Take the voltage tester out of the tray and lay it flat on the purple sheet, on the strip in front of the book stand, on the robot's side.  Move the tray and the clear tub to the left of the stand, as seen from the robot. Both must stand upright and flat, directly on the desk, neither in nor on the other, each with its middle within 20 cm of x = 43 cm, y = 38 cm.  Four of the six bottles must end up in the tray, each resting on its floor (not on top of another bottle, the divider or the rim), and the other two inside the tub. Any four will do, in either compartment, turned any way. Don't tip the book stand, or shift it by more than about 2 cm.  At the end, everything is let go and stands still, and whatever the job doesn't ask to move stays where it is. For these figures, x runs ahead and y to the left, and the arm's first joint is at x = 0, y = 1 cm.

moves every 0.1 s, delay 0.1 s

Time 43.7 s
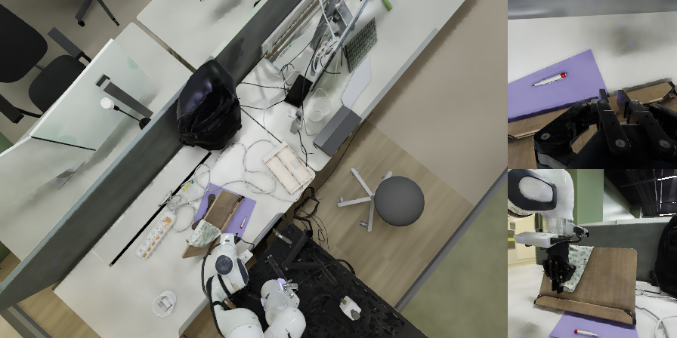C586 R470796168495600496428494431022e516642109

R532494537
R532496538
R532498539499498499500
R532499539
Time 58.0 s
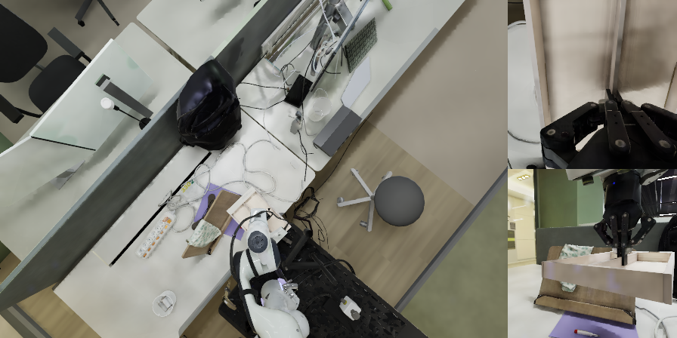C586 R508766202503600504428505430005e533640101

R474484460
R473485460498502500495
R473485460
R473485461
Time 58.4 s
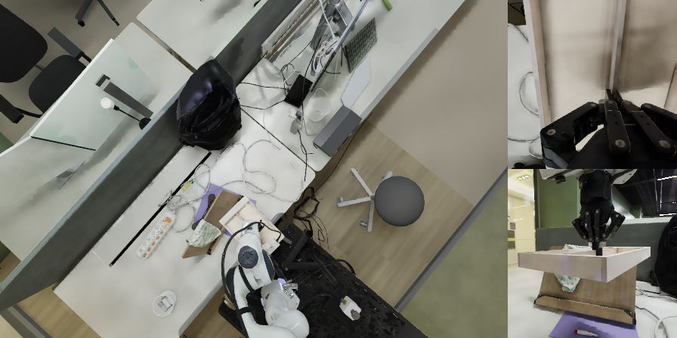C586 R499764191503600504429505430005e538640092

R473485462499502501495
R473485462
R473486461498502501495
R472485460498502501495
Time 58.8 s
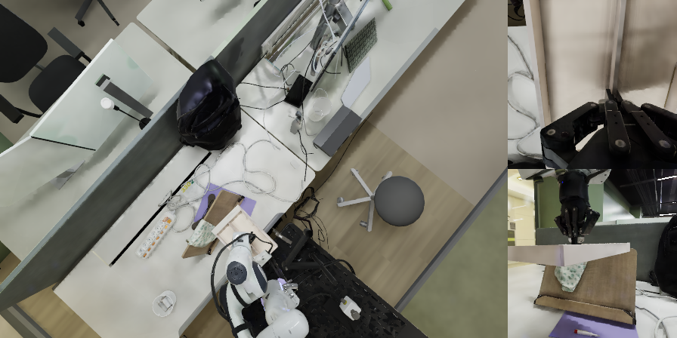C586 R490761179503600504430506429005e542641084

R470485460497502502495
R469485460497502502495
R468485459497502502495
R468485459497502502495
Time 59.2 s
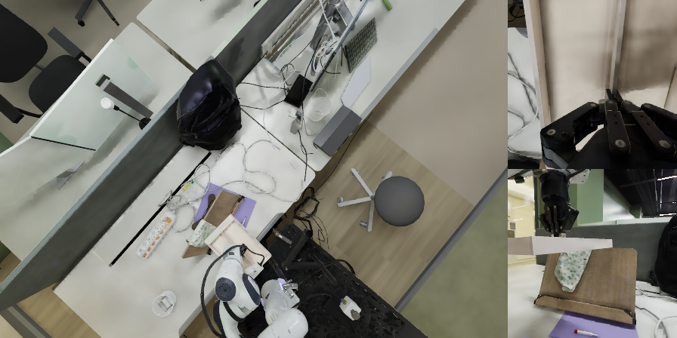C586 R482759168504600505431506428005e546643079

R467485458497502502495
R467485458496502502495
R467485458496502502495
R467485458496502502495
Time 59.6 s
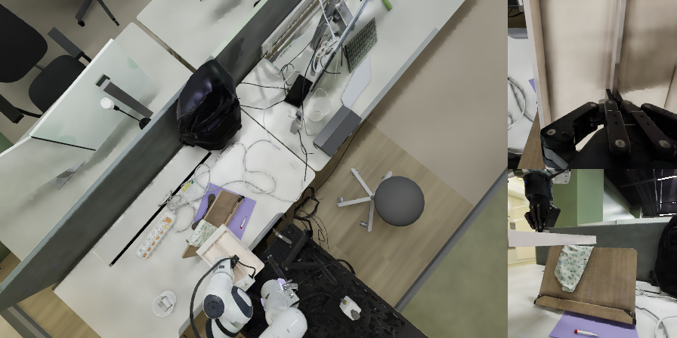C586 R473756157504600505431506428005e549644075

R467485458496502502495
R466485457496502502495
R466485457496502502495
R465484457496502502495
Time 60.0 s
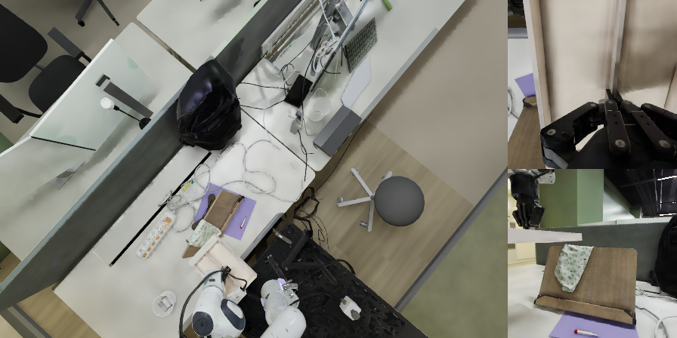C586 R465754146503600506432506427005e552645073

R465483457495502501495
R464482457495502501495
R462483457495502501495
R461484457495502501495
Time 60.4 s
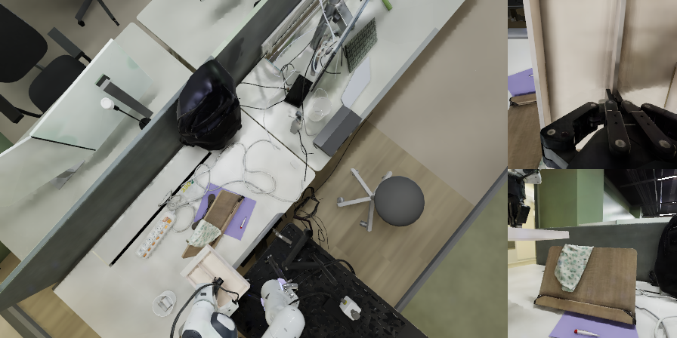C586 R457752134502600506432506427005e553646073

R460486457494501500495
R459489457494501499495
R457492457494501499495
R455495457493501499495
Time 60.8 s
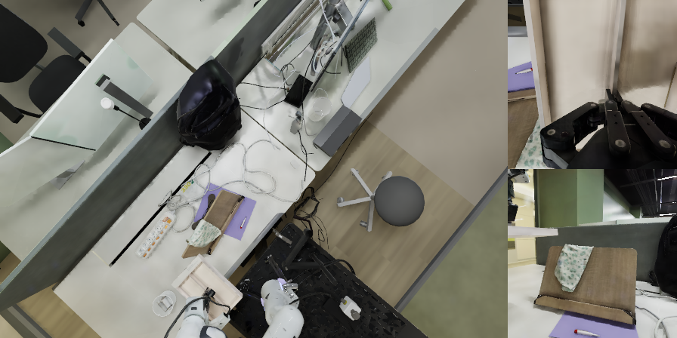C586 R448750124500600507433505426005e552646073

R453500458493501499495
R451505460493501499495
R450508462494501500495
R449515465494501500495
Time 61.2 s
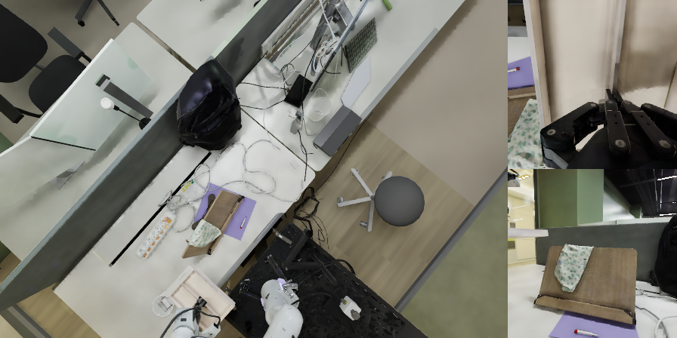C586 R439751113501600507434506425005e546643076

R449521468493502500495
R450525471493502500495
R452531478493502500495
R454536484494501500495
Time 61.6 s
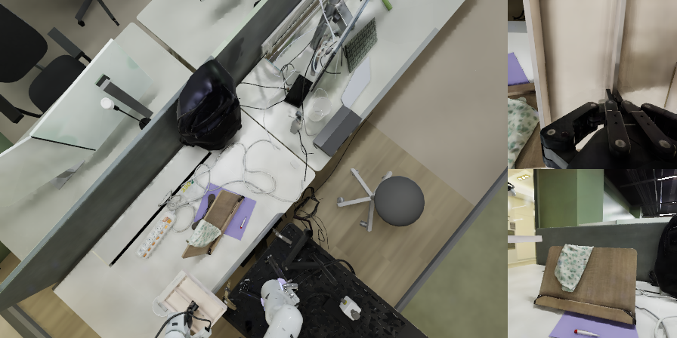C586 R429758105500600506434504425005e535641080

R457539490495501499495
R461542496495501499495
R463544501495502499495
R465545505496502499495
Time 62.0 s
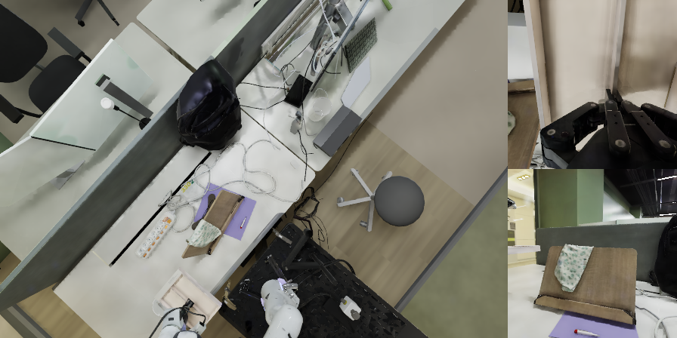C586 R421769103500600504436503423005e521641087

R467547508496502499495
R467548509496502499495
R468548510496502499495
R469549511496503499495
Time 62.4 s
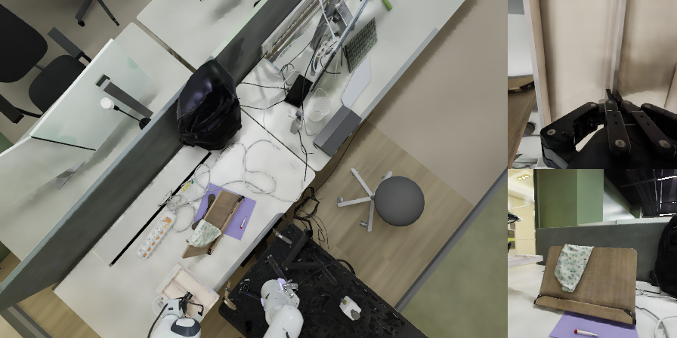C586 R416782104500600503437503422005e508643095

R469551513496503499495
R470551514497503499495
R471553515497503499495
R471554514498503499495
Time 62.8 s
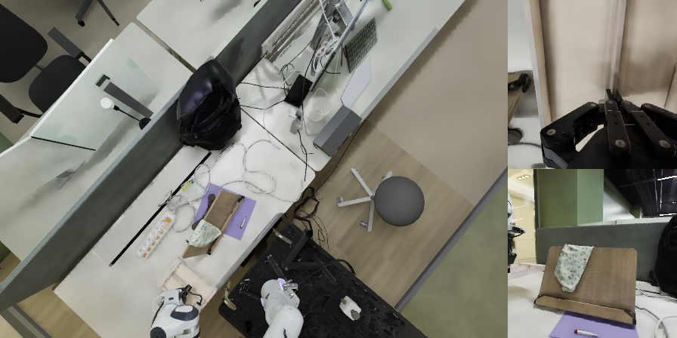C586 R411795107500600502438501422005e495648104

R472553513498503499495
R476542510499503499495
R480539509499503499495
R484535509500503499495
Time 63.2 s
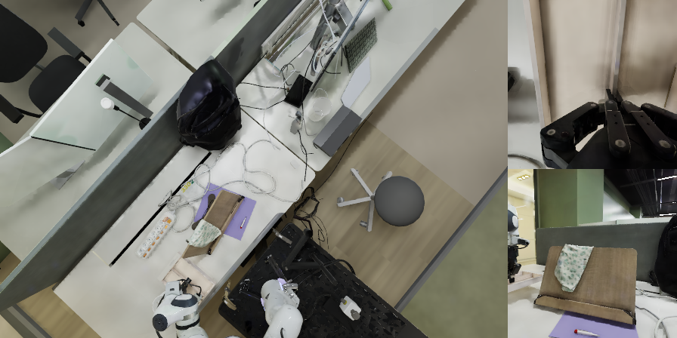C586 R407807109500600500438500421005e484655110

R486533509500503499495
R488531509501503499495
R489528509501503499495
R489525509501503499495
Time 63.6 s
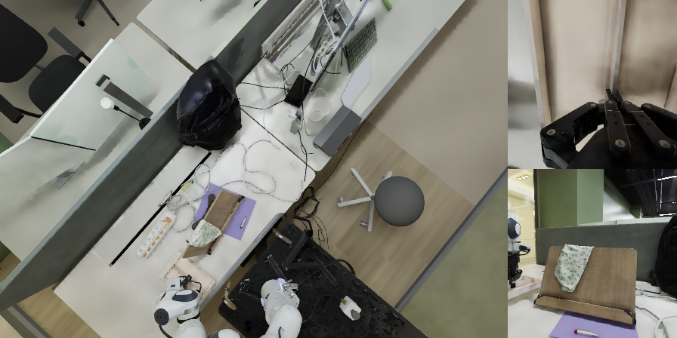C586 R406814109500600499438499421005e479660111

R490520509501503499495
R490518509501504499495
R491518510501504499495
R492519510501503499495
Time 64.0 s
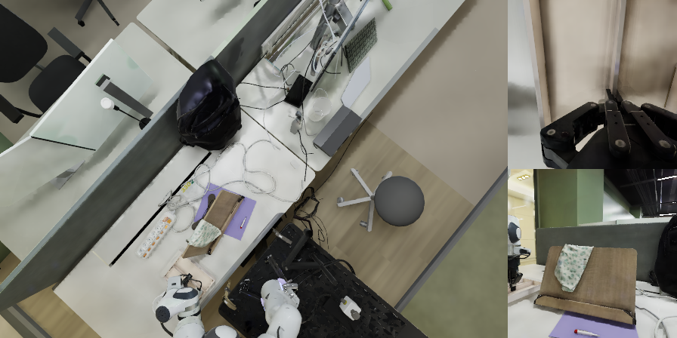C586 R405818109500600499438499421005e476663112

R492520510501503499495
R493517509501503499495
R493514509501503499495
R493512509502503499495
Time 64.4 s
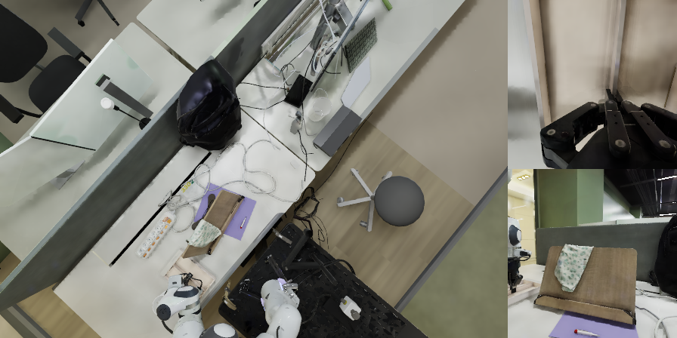C586 R405820109500600498438498421005e475664112

R493510510502503499495
R493510510502503499495
R493509510502503499495
R494509508501503499495
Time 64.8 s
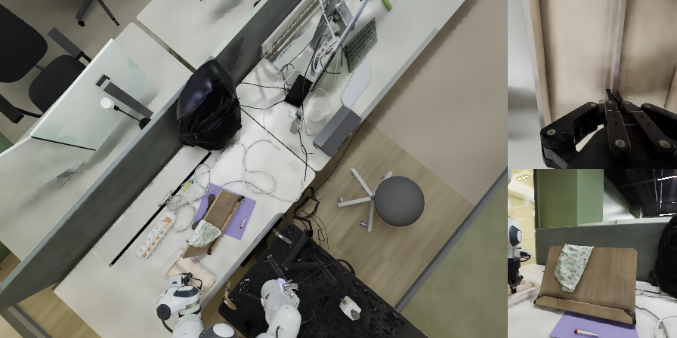C586 R404821110499600499438499422005e474665112

R496507505
R498504502
hold
hold
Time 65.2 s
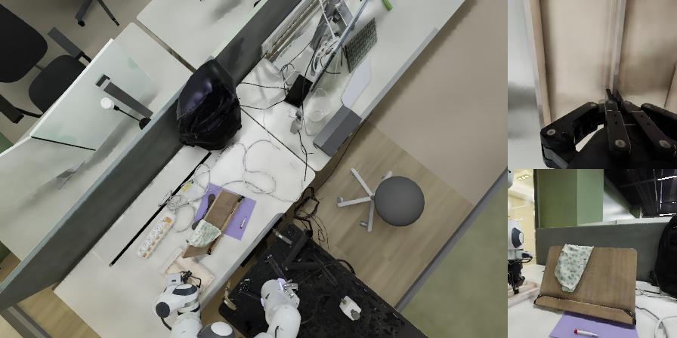C586 R403823111499600500436500423005e472667112

R502501500
R502501500
R502501500
R502501500
R502501500
R502501500
R502501500
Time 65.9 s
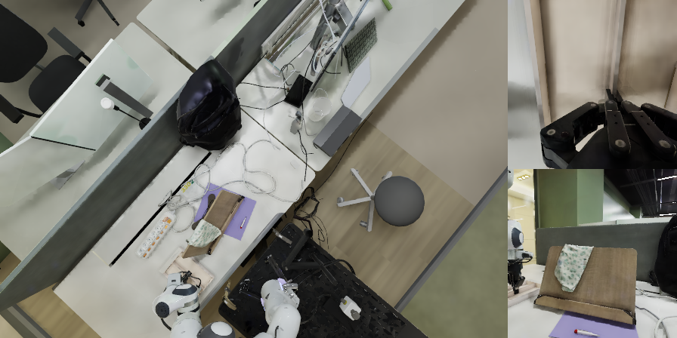C586 R403823111500600500436500423005e472667112

R502501500
R502500500500500500527
R502499500500500500527
R502495500500500500525
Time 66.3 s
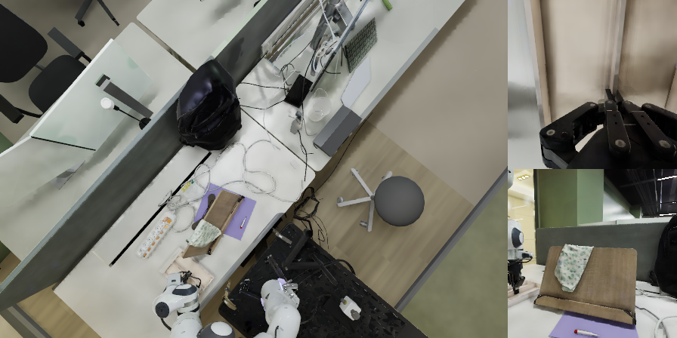C586 R403823111500600500436500423011e472667112

R499490499500500501516
R498475498500500501507
R498462498
R496448496
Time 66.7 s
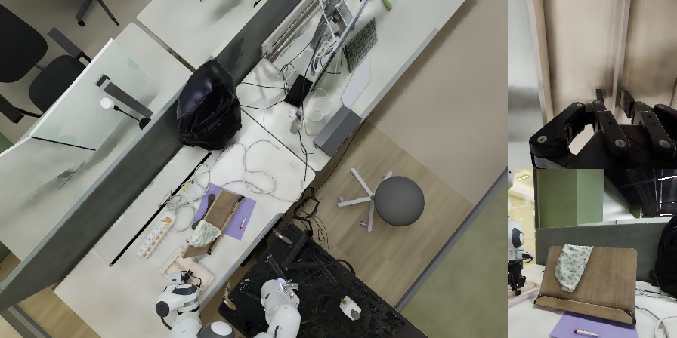C586 R404824112501600500435501424032e472667112

R495439495
R493438491500497502500
R491441486500497502500
R486451479500497501500
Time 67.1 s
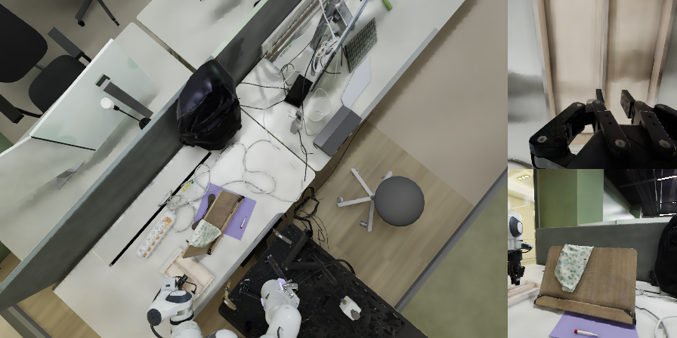C586 R401812111502600500434501425032e478661110

R480459474500497501500
R473470470
R468478467
R466484465
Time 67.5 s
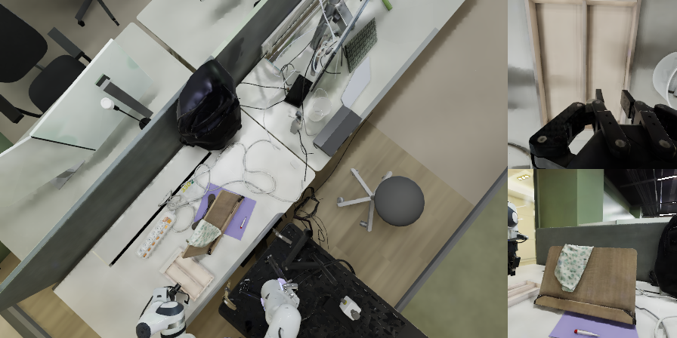C586 R395800103502600500436501423032e481657106

R463488463
R461491463
R460492464
R459492465
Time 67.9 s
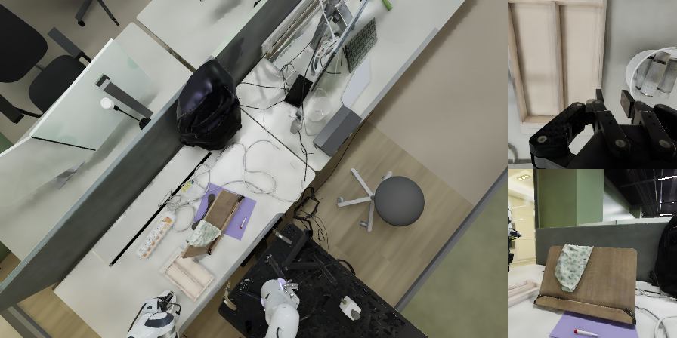C586 R386797093502600501436501423032e478659103

R460492467
R468493476
R472494480
R475494484
